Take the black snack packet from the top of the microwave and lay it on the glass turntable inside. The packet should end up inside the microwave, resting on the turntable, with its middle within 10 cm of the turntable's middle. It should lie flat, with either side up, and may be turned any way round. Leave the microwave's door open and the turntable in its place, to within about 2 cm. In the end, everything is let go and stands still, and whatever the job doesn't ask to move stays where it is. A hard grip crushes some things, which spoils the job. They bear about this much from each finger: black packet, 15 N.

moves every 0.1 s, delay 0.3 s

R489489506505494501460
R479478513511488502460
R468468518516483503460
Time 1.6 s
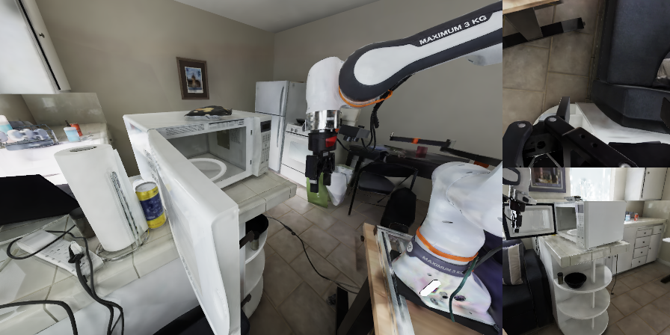C525 R553569352505596471430483431087e658477328

R461462520518480503460
R458461521518479502460
R457462523518478501460
R457462524517478501460
R457462524517478500465
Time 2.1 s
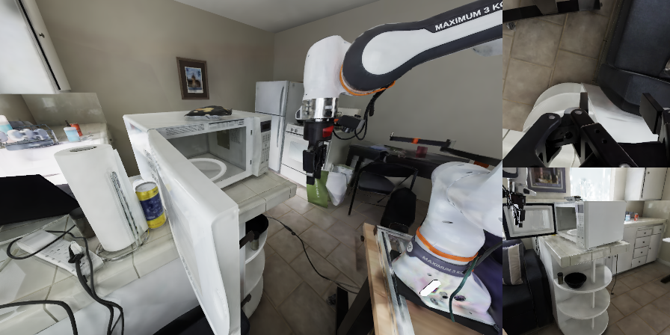C525 R543558358503600492445495417039e655476328

R458462523517478500475
R458462522518479500485
R458462522518479500495
R457463522518479501500
R456464522518478501500
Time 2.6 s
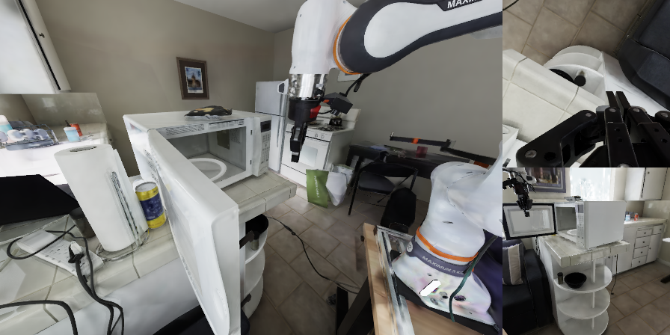C525 R530545366499599515468514406000e648476330

R455465523518478502500
R453466523518478502500
R452467523518478503500
R451467523518478503500
R451468523518478503500
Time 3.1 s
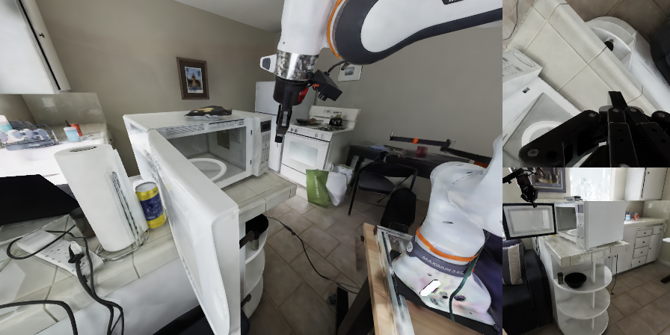C525 R518534373491593534490534406000e643475332

R452469523518479502500
R452469523518479502500
R463477516513484501500
R463478516513484502500
R460476519515483502500
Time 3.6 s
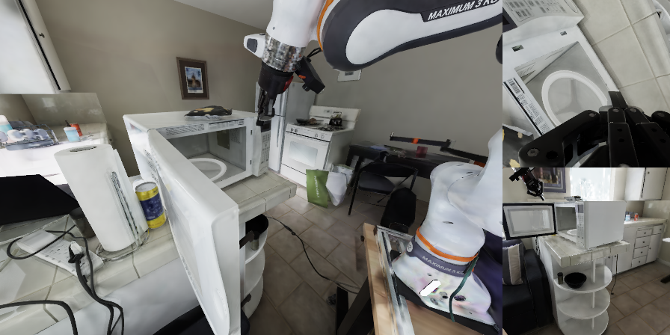C525 R503524381477583551511554417000e638475333

R456473523517480503500
R454472526518479503500
R465480521513485502500
R467481520512486501500
R468481517512486501500
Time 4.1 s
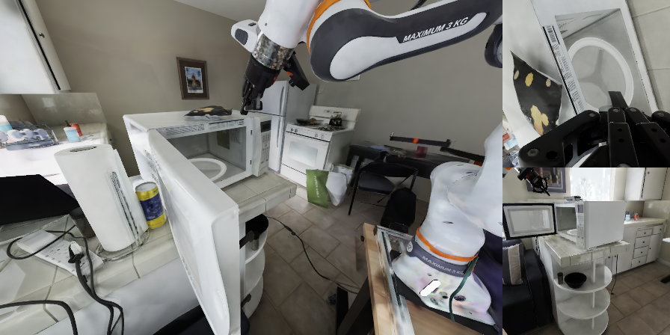C525 R491516387462572558525569432000e634476335

R468479517512486502500
R475483514509490502500
R478485513508491501500
R479486512507492501500
R480486511507492501500
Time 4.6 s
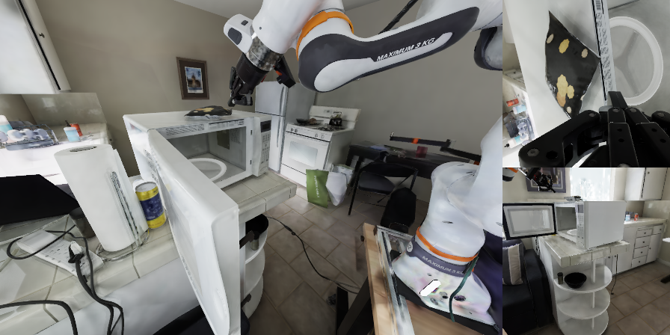C525 R482512392452563561533577446000e631476337

R481487511507493502500
R482488511506493501500
R483488510506494501500
R483488510506494501500
R483488510506494502500
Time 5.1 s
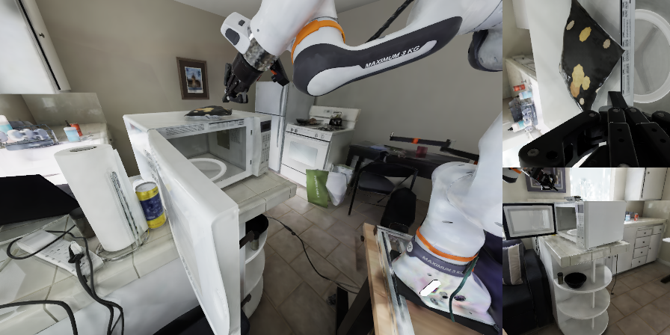C525 R478509394447559561536581454000e629476338

R486490508504495501500
R488491507503496501500
R490492506503497501500
R491492505502498501500
R492493505
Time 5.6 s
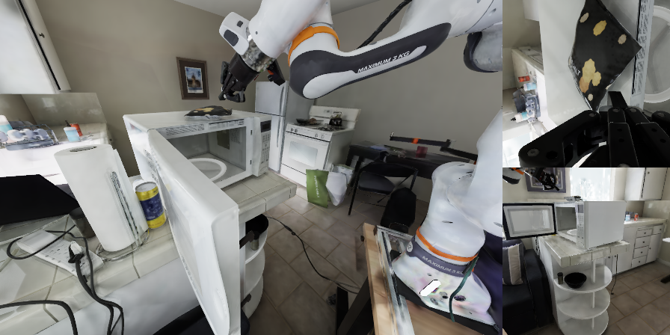C525 R475508395444556561538583459000e628477339

R492493505
R493494505
R495496504
R497498502
hold
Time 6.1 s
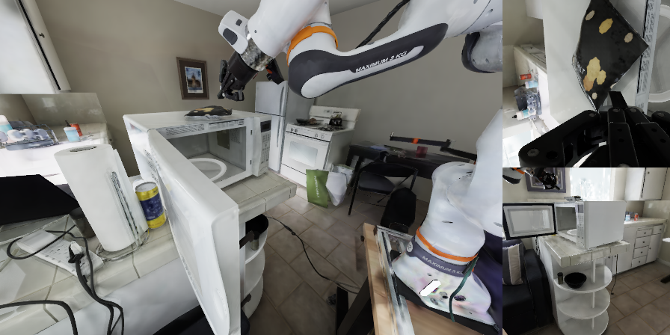C525 R474506396443555561538584460000e627477340

hold
hold
hold
hold
hold
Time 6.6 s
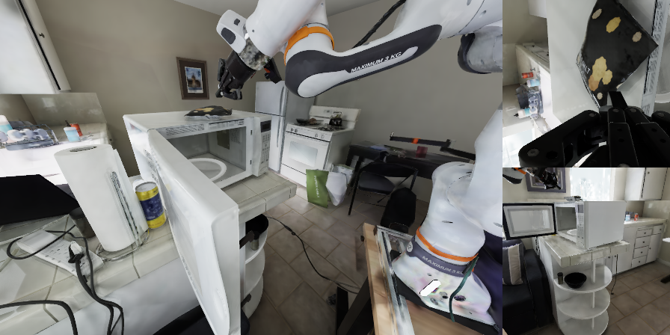C525 R473506397442554561538584461000e625478341

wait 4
R493502512
R485504524499500498500
R478505534498500498500
R471507542497500498500
R466508544495500498500
R464508543495499498500
R463508542495499498500
R464507540495499498500
R467507537496500498500
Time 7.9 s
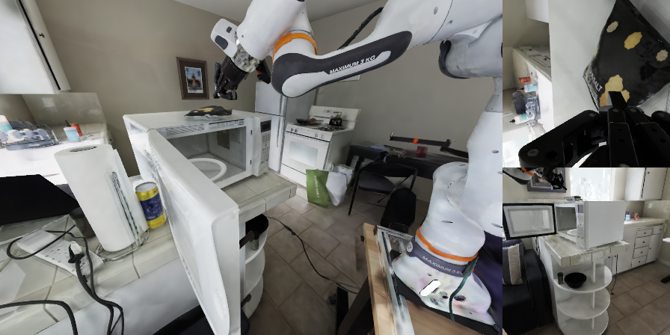C525 R465508412444557560540582459000e616481347

R473505529496500498500
R479510522496501498500
R485513515497501498500
R489515510497501498500
R493512507497501498500
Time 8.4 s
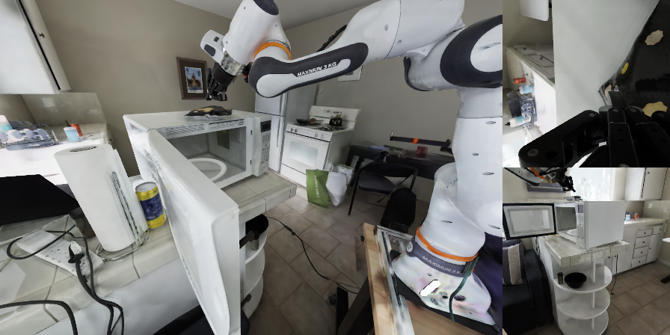C525 R456511423444559558542581458000e606486353

R496511505
R498510504
R499510503
R499509503
R500510502
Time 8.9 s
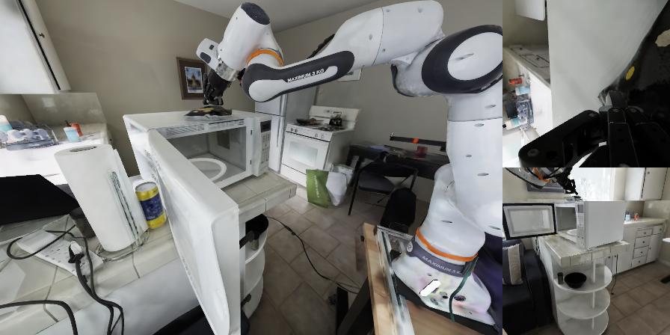C525 R454515425445561558543580457000e602489355

R500511502
R500510502
R500509501
R500507501
R501506501
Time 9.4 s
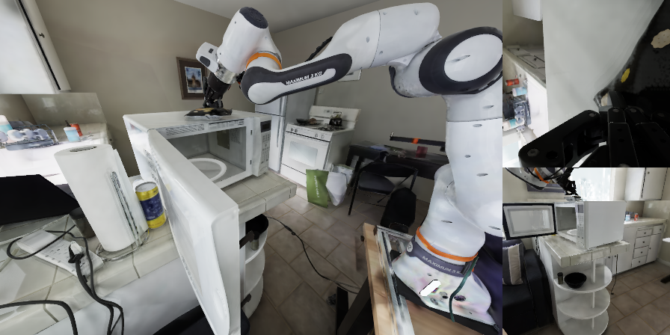C525 R454517425446561558544579457000e602489356

R501506501
R501506501
R501506500
R500505500
R500505499
R501505499
R501505499
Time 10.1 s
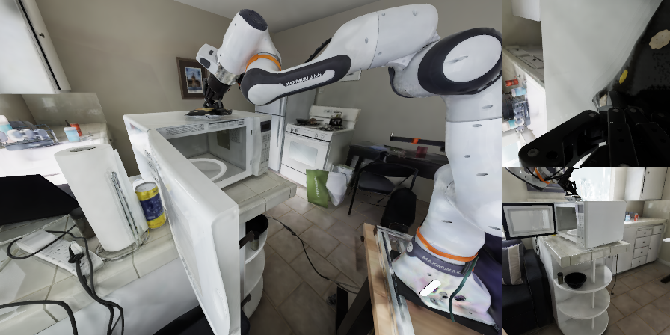C525 R454517425446561558543579457000e602489356

R500504498
R501504498
R501504498
R501504498
R501504498
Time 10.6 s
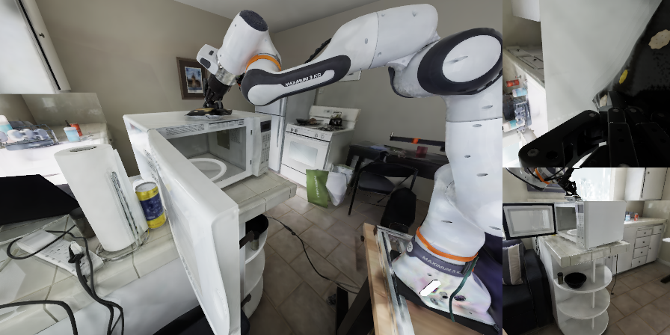C525 R454517426446561558543579456000e602489356

R501504498
R501504498
R501503498
R500503498
R506503493
R511503487
R515503483
R518504480
R519504481
R516504486
R515504489
R514504491
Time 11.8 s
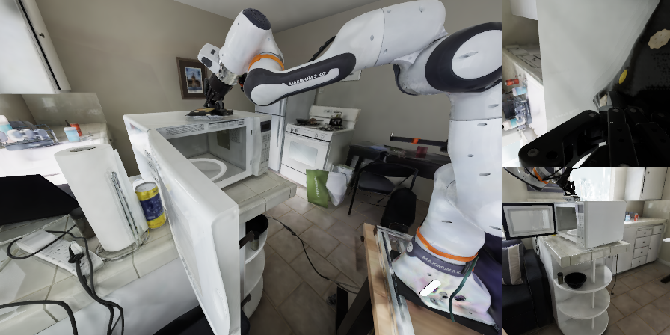C525 R456517421445562557542579455000e605487354

R514504491
R514504490
R515504490
R513504492
R511504494
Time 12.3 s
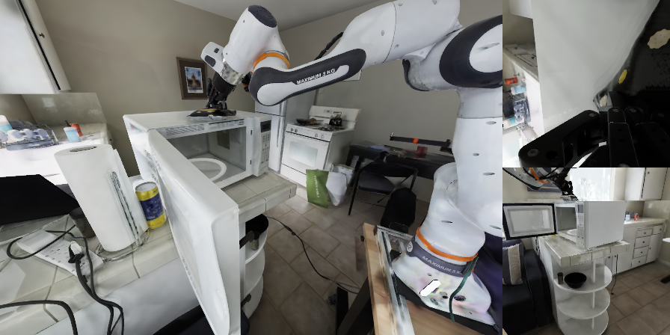C525 R459517419445562556542579455000e608485352

R509503496
R507503497
R506503498
R506503498
R506503498
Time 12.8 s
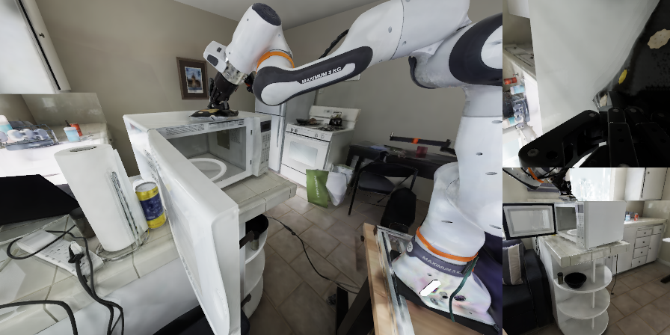C525 R460517417445562556542578454000e610484351

R506503498
R506503498
R506503498
R506503498
R506503498
R506503498
R506503498
R505496499
R505489499
R505479499
R505470499
R509458494503500500500
R514448489505500500500
R523452479508500502500
R531461470510500503500
R538473465511500505500
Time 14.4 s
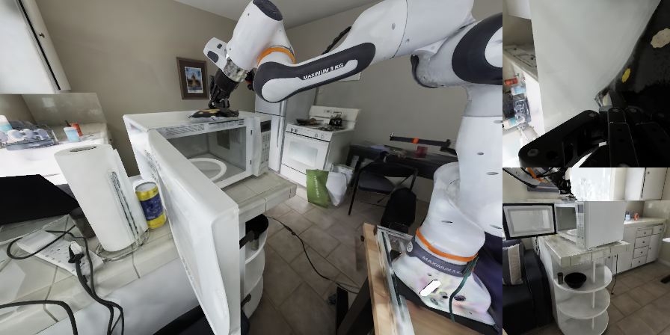C525 R462512415444561556540579454000e613482349

R534481472509500504500
R536485471510500506500
R537487470511500507500
R539488466513499509500
R532487472511499507500
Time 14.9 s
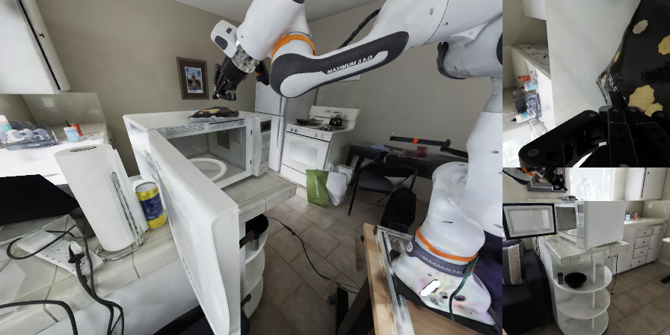C525 R469508406443556560537583458000e621479344

R533491471512499509500
R532493472514499511500
R531496472515499512500
R526494479513499509500
R519496487512499508540
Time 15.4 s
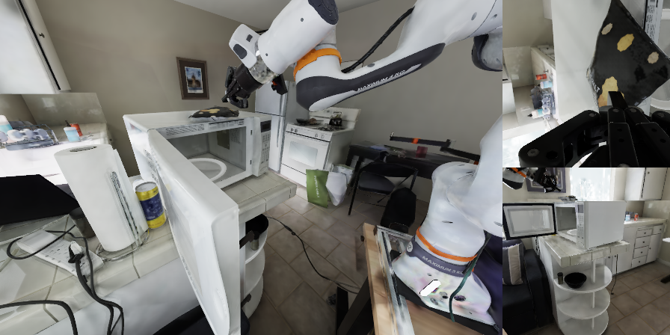C525 R479510396438543566529590467000e633476338

R512495494512499508540
R507496498511499508540
R504496499510499507537
R502492499510500506528
R501488499509500506519
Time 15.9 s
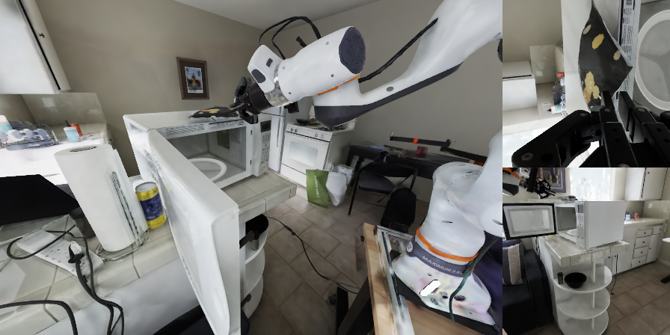C525 R485518391434531569520595477026e639475333

R500486500509500506510
R500485501510500506500
R500485501510501506500
R499484501509501505500
R498481501508501504500
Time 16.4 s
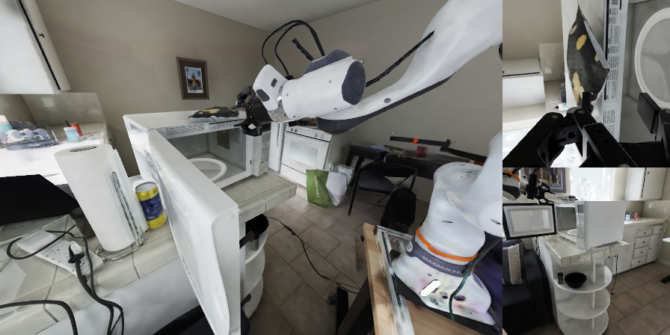C525 R486523390433525569516597480050e639475333

R497478501508500503500
R497476502508500503500
R496476502507500503500
R497476502507501503500
R496478501506500503500
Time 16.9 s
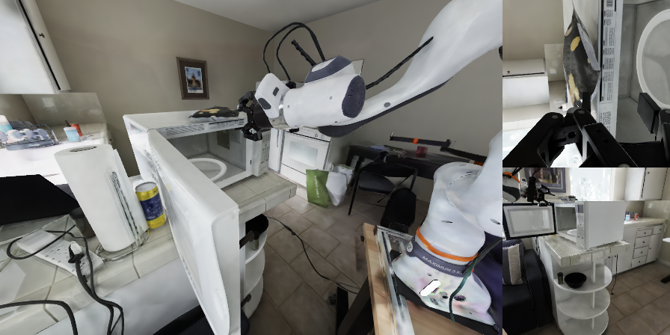C525 R487524390433523570515597482050e639475333

R497482500504500503500
R498489500
R499496501
hold
R499502500
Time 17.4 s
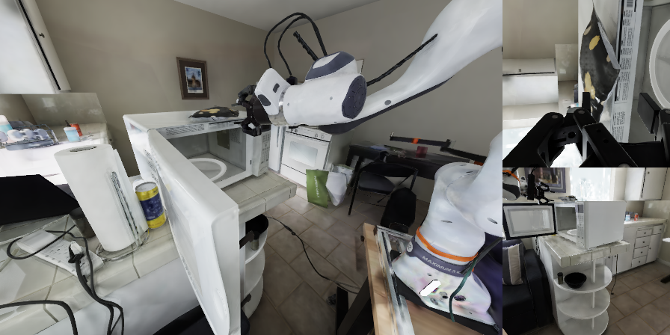C525 R486518390432517572512599488050e639475332

R499502500
R499502500
R499502500
R499502500
R499502500
R499502500
R499502500
R499502500
R490509509502500502500
R482516518505500504500
R475518525506500505500
R471517527504500504500
R475510521502500503500
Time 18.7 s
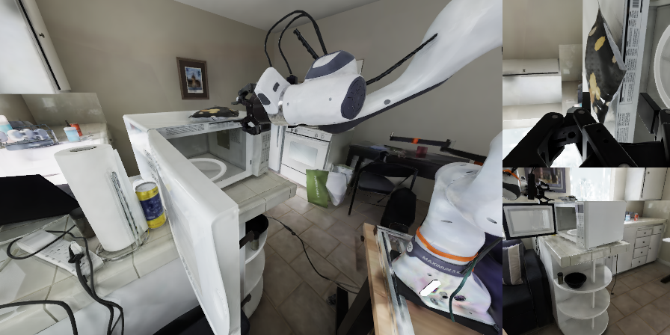C525 R485520393432513572509599491050e636476334

R476503518
R479498516
R482496515
R486497512
R488498511
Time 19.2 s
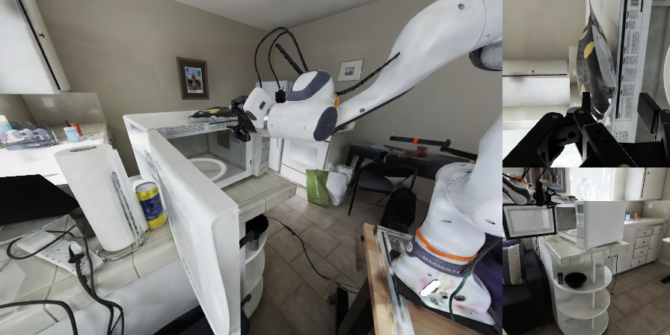C525 R478524399432509573506600494050e629477338

R489499510
R490499510
R490499510
R490499510
R490499510
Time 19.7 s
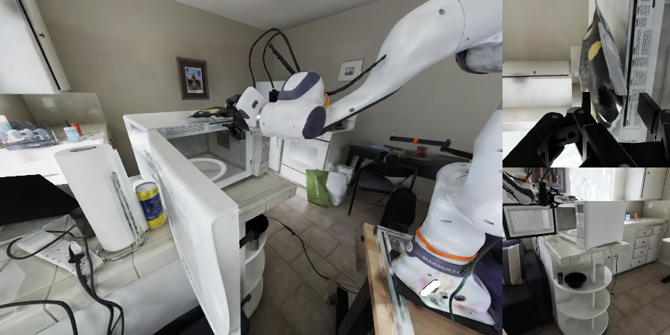C525 R474523403432508573505600494050e625477341

R491500508
R493500506
R495500504
R497499503
R498499503
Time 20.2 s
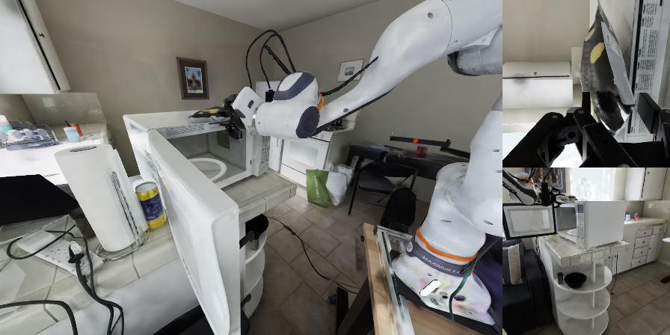C525 R472523405432508573505600494050e623478342

R498499502
R498500501
R498501499
R499501498
R499501498
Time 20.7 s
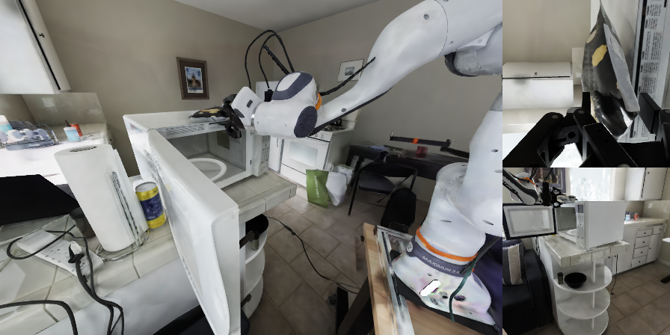C525 R471523406432508573505600494050e622478343

hold
hold
hold
hold
hold
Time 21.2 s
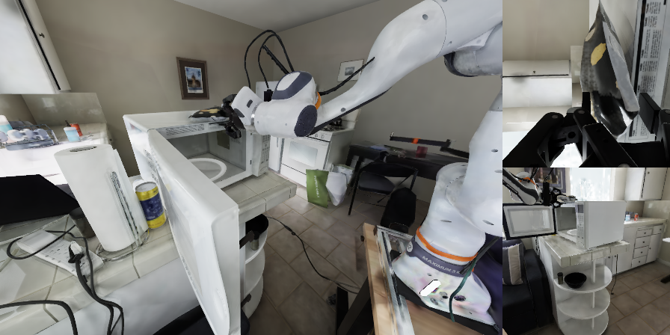C525 R471523406432508572506600494050e622478343

hold
R500500500500500499485
R500500500500500500485
R500500500500500500488
hold
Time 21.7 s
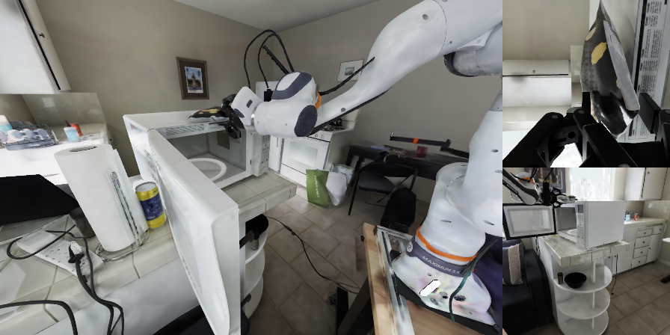C525 R471523406432508572506600494047e622478343

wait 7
R502497499
R502494499
R503490498
R504487497
R504487498
R505488498
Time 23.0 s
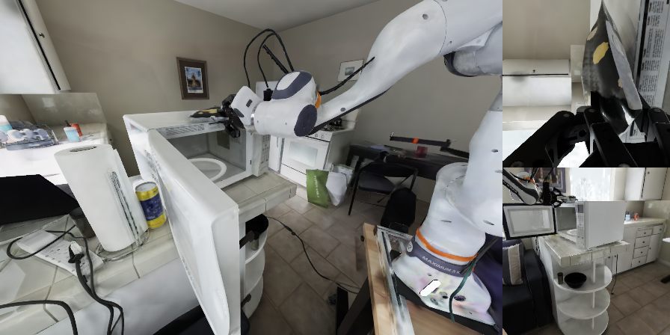C525 R471523406431508572506600494035e622478343

R505490499
R506491499
R506491499
R506491499
R505492499
